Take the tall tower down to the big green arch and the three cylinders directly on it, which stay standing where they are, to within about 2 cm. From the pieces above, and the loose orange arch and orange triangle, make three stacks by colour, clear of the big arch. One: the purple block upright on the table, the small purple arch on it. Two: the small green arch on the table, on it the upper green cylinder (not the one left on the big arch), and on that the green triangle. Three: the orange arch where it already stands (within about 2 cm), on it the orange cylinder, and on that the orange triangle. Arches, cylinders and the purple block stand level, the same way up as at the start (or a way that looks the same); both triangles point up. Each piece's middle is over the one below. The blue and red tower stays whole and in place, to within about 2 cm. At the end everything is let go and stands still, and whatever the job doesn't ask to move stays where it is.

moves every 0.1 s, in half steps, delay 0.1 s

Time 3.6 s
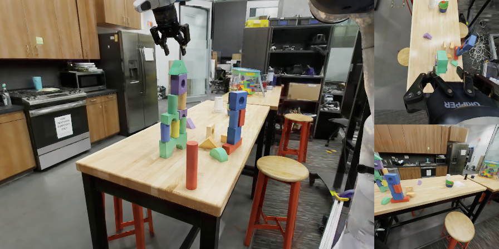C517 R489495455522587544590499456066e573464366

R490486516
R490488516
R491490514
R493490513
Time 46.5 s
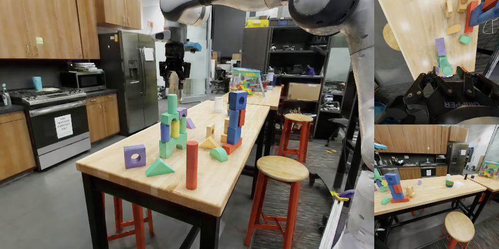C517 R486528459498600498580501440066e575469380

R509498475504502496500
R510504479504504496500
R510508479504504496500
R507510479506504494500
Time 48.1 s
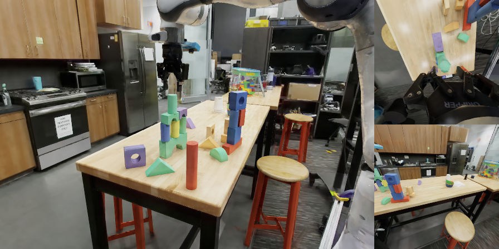C517 R485529453500600500579500439066e577466376

R499502504
R499500504
R497498503
R496498501
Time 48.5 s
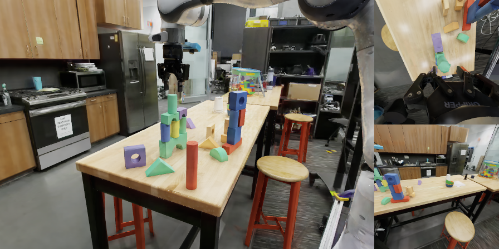C517 R486529454500600500579500439066e577466376

R496498501
R496498501
R496498501
R497498503
R496516504
R492534506
R492550506
R494560503
R497556500
R500546500
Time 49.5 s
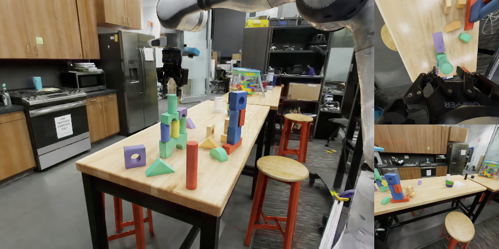C517 R485534454500600500579500439066e576467377

R501530499500500500460
R501518499500500500460
R501510499500500500460
R503508497500500500460
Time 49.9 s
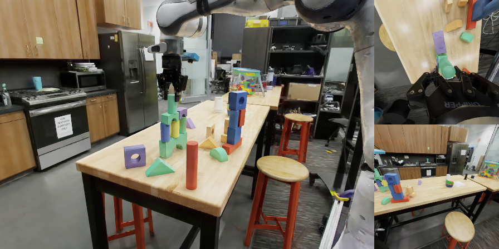C517 R484538455500600500579500439047e576467377

R503508497500500500460
R503508497500500500463
R503508497500500500463
R504506496499500499463
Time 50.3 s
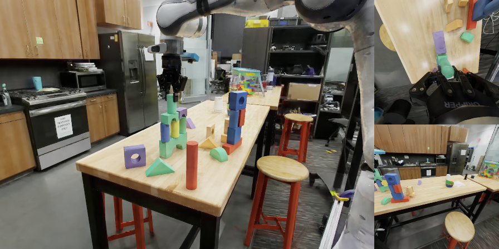C517 R484538455500600500579500439038e576467377

R506494494
R510480493
R533474479499506499490
R554468466499510499490
R575480453500520500490
R588494444499528501490
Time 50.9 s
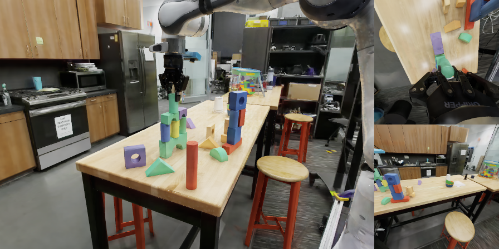C517 R487537453500600501578500437038e578465375

R582506444500528503490
R578528445499532504490
R574542446500536506490
R565548452500536506490
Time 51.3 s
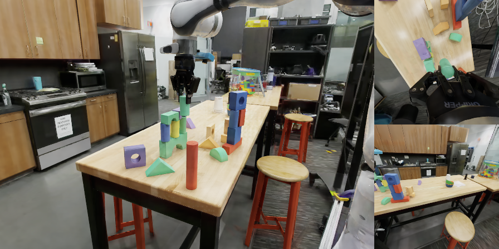C517 R498539447501600501568500427038e586459367

R562554455500538506490
R561556456500540506490
R551548461500536506490
R550548462500538506490
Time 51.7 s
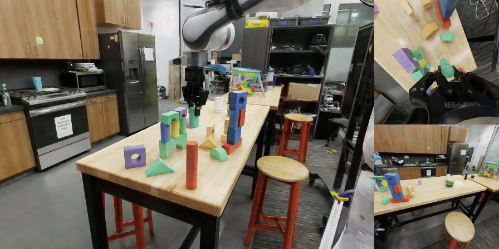C517 R508551441501600501552500414038e592456360

R548550463500540506490
R544546468500536506490
R542552469500536506490
R541556470501536507490
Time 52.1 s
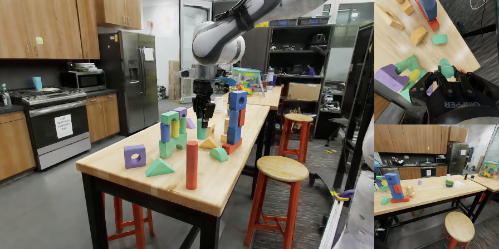C517 R515560437500600501538501407038e596455357

R540560472503536506490
R528538480501526504490
R521534484501522504490
R513528490501518504490
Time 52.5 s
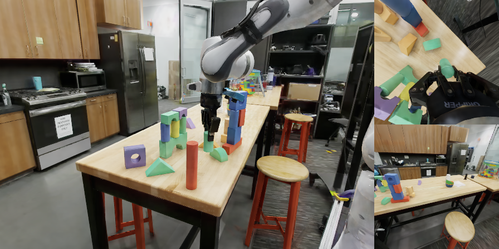C517 R521570433500600502523502403038e597455355

R510528493501516504490
R508526494500514503490
R506522497500512503490
R500510503500510503490
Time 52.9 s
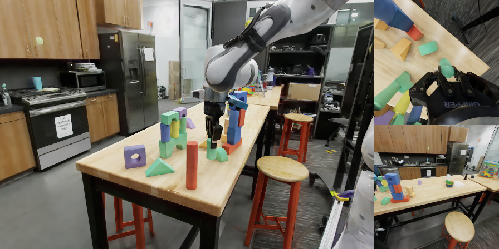C517 R523577431499600502516502401038e598455355

R494508506500508503490
R491508508
R490510507
R489514508
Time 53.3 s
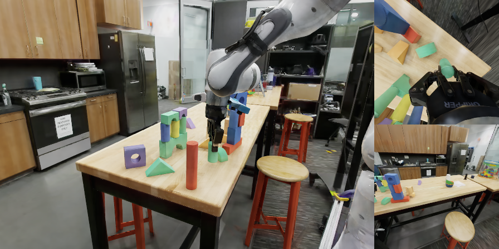C517 R525579431499600502514503401038e597455355

R489516508
R489514511
R489508511
R487500513
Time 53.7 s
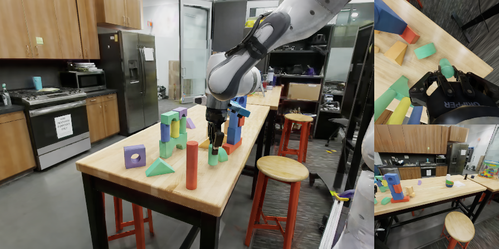C517 R525582430499600502513503401038e597455356

R487496513
R486494511
R486494511
R487494510
R487496510
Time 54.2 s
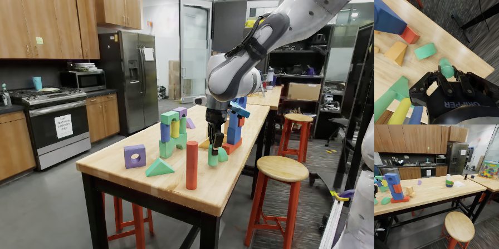C517 R525582431499600503513503401038e596455357

R489498506
R493500501
R496500499
hold
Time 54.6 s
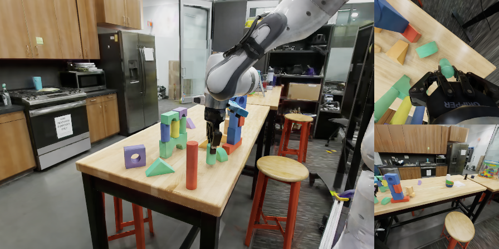C517 R523582432498600503512503401038e596455358

hold
R503498497
R504498496
R504498496
R503498497
R503498497
hold
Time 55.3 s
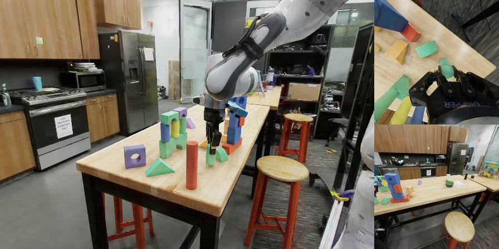C517 R523582432498600502512502401038e595455358

hold
R503504497
R504512496499500499490
R506516494497500497490
R507520493
R506522494
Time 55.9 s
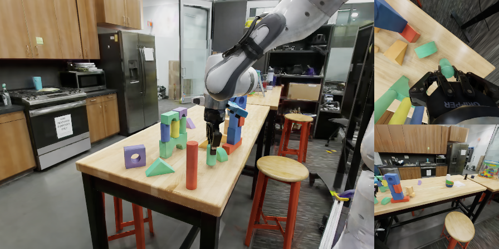C517 R523582431499600501512501401038e595455358

R506520497497500497490
R504516499499500499529
R503514500499500499529
R503510500500500500529
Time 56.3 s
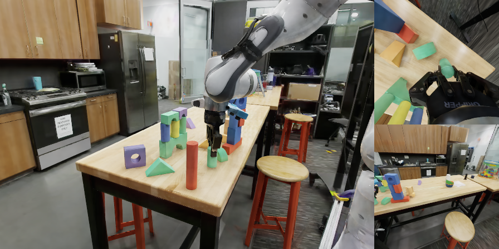C517 R524584431500600500512500401042e595456359

R500508500500500500520
R500506500500498500510
R500506500
R500486500
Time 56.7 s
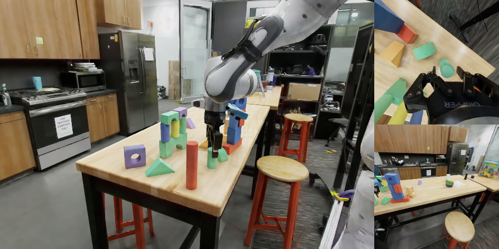C517 R524585431500600500512500401067e595456359

R500464500
R499426504500492500500
R497392506500486500500
R490368516501472501500
R484360524501460501500
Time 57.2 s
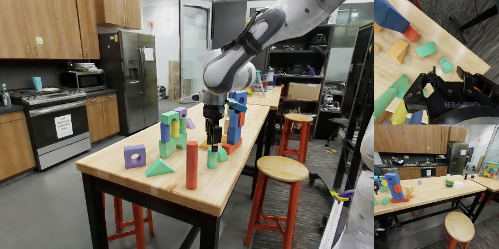C517 R523577432501600499516499401067e596455357

R473374538501452501500
R466392548501448501500
R456416561500446500500
R450434569499446499500
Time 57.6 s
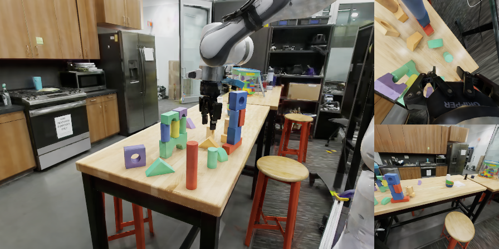C517 R519558436500600501537501407067e598454354

R445452578499446499500
R439464583497446497500
R453480566499460496500
R452480568499462496500
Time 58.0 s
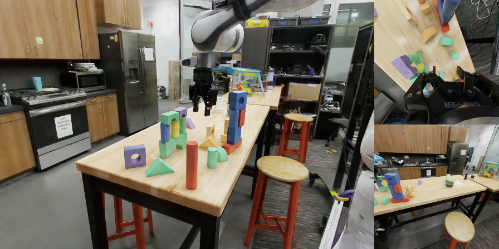C517 R512549445499600500559501419067e594456360

R448478572500458497500
R459478561500464497500
R455480571501464496500
R452482576501460496500
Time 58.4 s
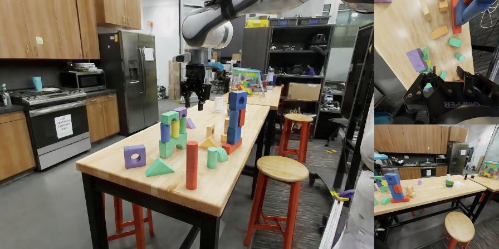C517 R506546453498600499572501430067e588459368

R455484571503464497500
R456492572503468497500
R460498568501472496500
R465500564503474494500
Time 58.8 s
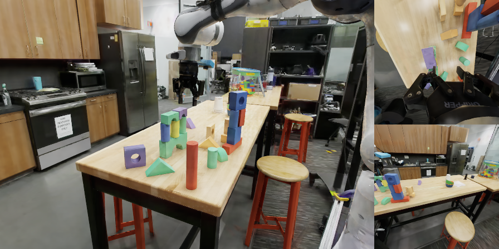C517 R499544461498600499582501442067e582463375

R469502559503478494500
R473500552504482496500
R479504541503484497500
R484508532503486497500
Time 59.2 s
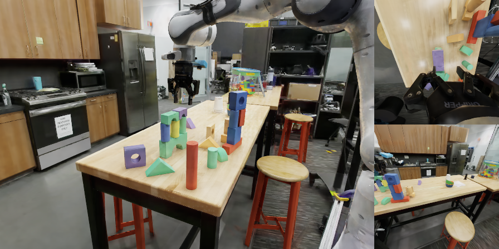C517 R495545467499600499587501450067e578468381

R489510528503488497500
R491512525503488497500
R493512524503488497500
R493510524503490497500
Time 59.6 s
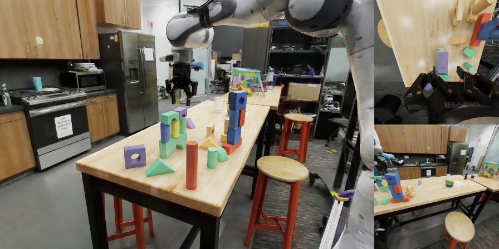C517 R493547469498600499589501454067e576470383

R496506521504492496500
R497502517504494496500
R500498514504494496500
R500498511503494497500
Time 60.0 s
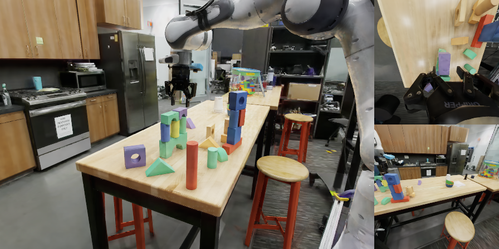C517 R492548471499600499589500455067e575471384

R500496511503494497500
R499498510503494497500
R500498508
R499500504
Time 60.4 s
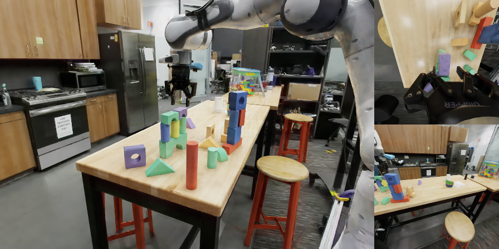C517 R492547472499600499590500457067e574472385

hold
hold
hold
hold
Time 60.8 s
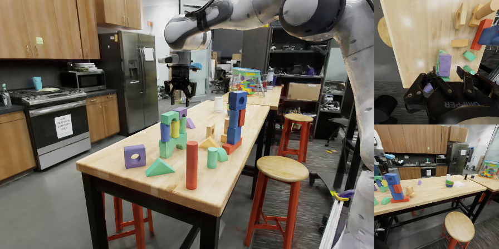C517 R492548472500600500591500458067e574472385

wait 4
R501516501
R500532500
R500544500
R500550500
R499544501
R500536503
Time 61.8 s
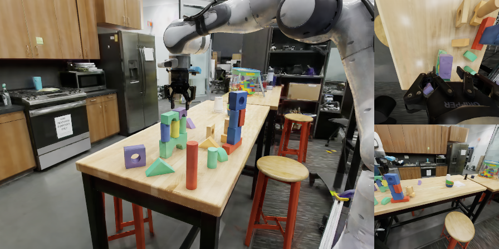C517 R492552472501600498591498458067e573473386

R500524503503500503460
R501514501504500504460
R500508503504500504460
R501506501504500504460
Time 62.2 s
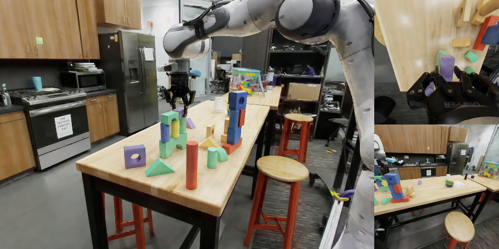C517 R492555472502600498591498458047e573474387

R501506501504500504460
R501506501503500503463
R504506499503500503463
R506506497501500501463
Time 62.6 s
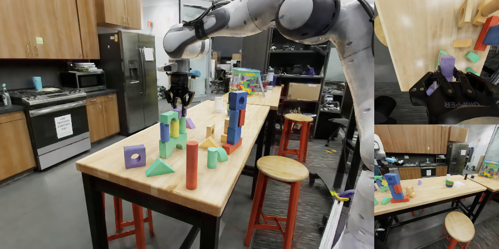C517 R491555472500600499591499458037e573474386

R506492497
R506476497
R500442497500504500490
R496408496500506500490
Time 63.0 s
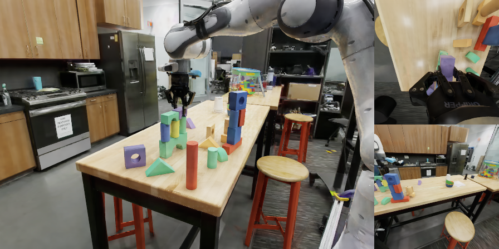C517 R492555472500600500591500458037e573473385

R479388487500514500490
R462380476499522499490
R436412465496528499490
R419450456496530499490
